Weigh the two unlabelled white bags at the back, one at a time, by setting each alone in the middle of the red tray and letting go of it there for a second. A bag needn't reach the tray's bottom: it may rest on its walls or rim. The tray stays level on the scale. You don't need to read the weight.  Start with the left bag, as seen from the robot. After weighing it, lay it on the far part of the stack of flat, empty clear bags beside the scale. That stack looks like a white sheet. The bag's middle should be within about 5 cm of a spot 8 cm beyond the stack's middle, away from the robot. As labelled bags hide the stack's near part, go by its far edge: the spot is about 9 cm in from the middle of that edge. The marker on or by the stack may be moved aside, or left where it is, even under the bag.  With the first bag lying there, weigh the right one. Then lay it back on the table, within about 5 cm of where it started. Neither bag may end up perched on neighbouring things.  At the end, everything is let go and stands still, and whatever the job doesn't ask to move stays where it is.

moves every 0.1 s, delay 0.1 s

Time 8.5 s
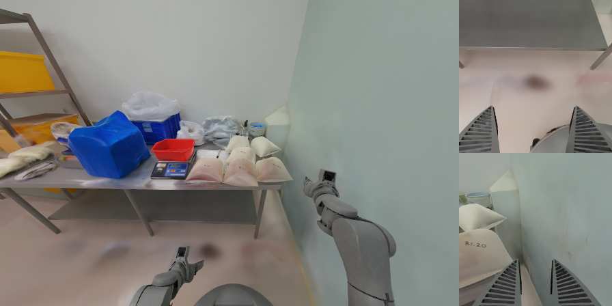C530 R606611377539539583590500457049e552609235 L450715325499586551600501500119e441603208 E500530

R509485503501503499500
R507489502
R507489502501502500500
R509487502e506501512
R510486502501503500500e506501514
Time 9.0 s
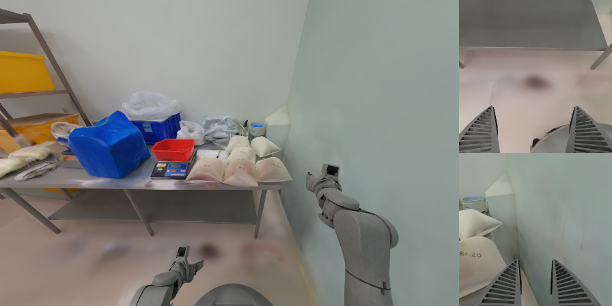C530 R610605378542538582589500454049e552609241 L450715325499586551600501500119e441603208 E500530

R509485503501503499500
R508485503
R508486503501502500500
R508486503
R507489502501502500500
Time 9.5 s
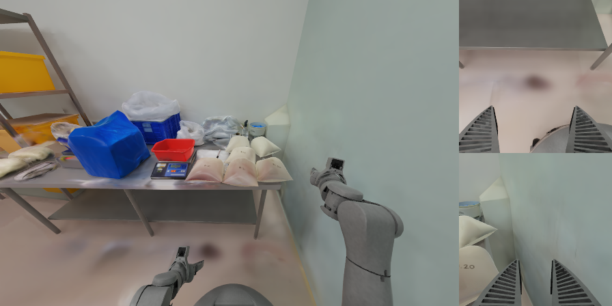C530 R614599380546536581587500451049e553609247 L450715325499586551600501500119e441603208 E500530

R506489502
R506490502500502499500
R506490501
R505491501500502500500
R506492501
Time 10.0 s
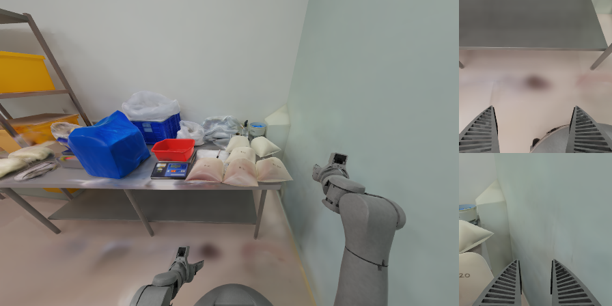C530 R616595381548536580586500449049e553608252 L450715325499586551600501500119e441603208 E500530

R507492501501502500500e508500506
R506493500e509501504
R506494501
R504494501
R503496501500501499500
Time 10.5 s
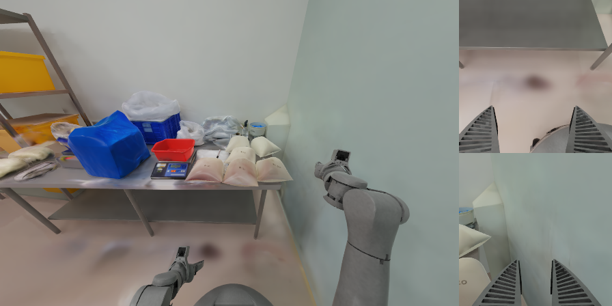C530 R618592381549535580585501447049e555608256 L450715325499586551600501500119e441603208 E500530

R503496501
R502496501
R503496500
R503497500500501500500
R504497500
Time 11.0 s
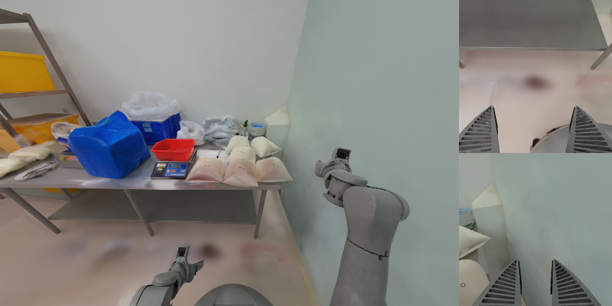C530 R619590382550535579585501447049e555608257 L450715325499586551600501500119e441603208 E500530

R503498499e506500502
R504499499e507501502
R504498500
R503498500500501500500
R502498500
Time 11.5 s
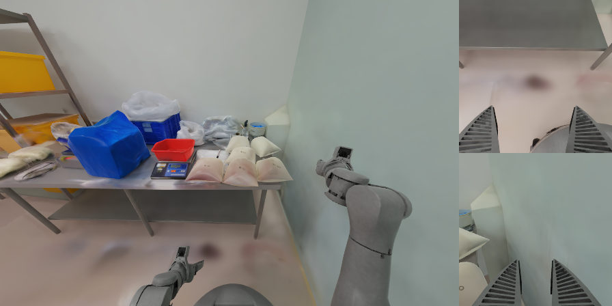C530 R620589382551534579584501446049e556608259 L450715325499586551600501500119e441603208 E500530

R502499500
R502499500
R502499500500501500500
R502498500e506500502
R501498500e507500502
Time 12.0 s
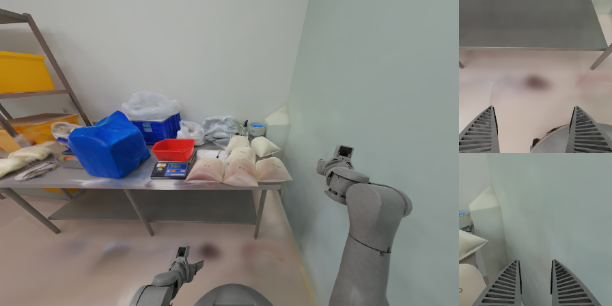C530 R620589382551535579584501445049e556608260 L450715325499586551600501500119e441603208 E500530

R503497500
R502498500
R502499500
R502499500
hold
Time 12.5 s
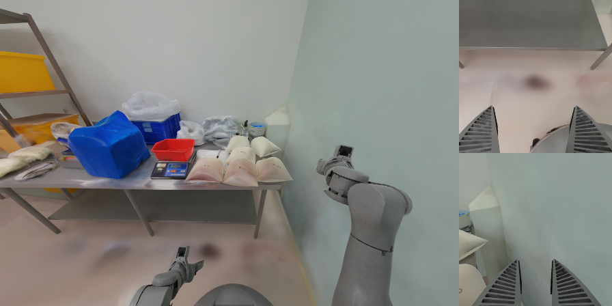C530 R621588382551534579584501445049e558608260 L450715325499586551600501500119e441603208 E500530

B505499504
B509497509
B514496512
B518495514
B520494515
B521493515
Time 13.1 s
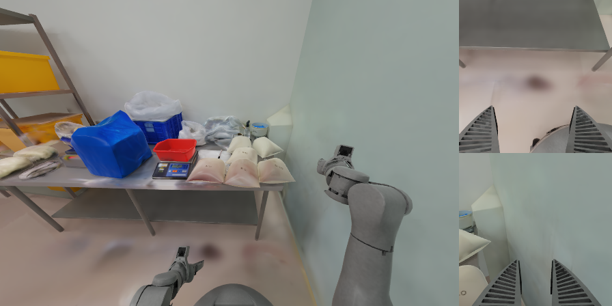C531 R621594383553534578583501444049e556614262 L450721329500586551600501499119e438609212 E500530

B521493515
B521493515
B521493515
B521493515
B522493515
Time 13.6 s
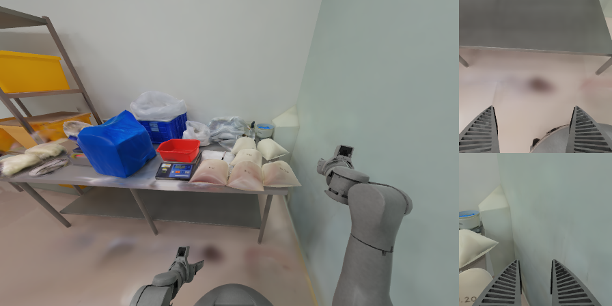C530 R619588381553534578583501444049e555608260 L448714327500586551600501499119e437603210 E500530

B522492515
B522492515
B521492515
B521493515
B521493515
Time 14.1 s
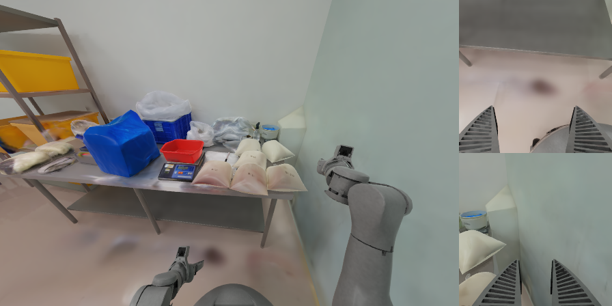C530 R618589381552534578583501444049e554609259 L447716326499586551600501500119e437604209 E500530

B521493515
B521493515
B521492515
B521492515
B521492515
